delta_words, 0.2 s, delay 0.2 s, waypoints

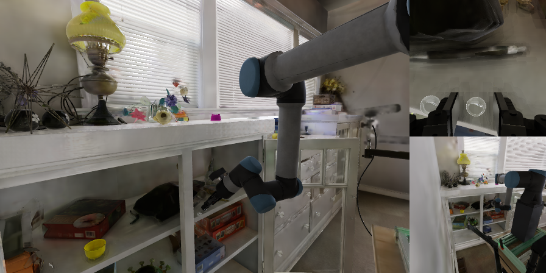R 2 392 830, -60 71 38, 54 0 84, 31. Camera 421, 0 11 99, 100 2 0

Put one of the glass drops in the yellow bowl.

R left 3 down 4 cw 1 close 1
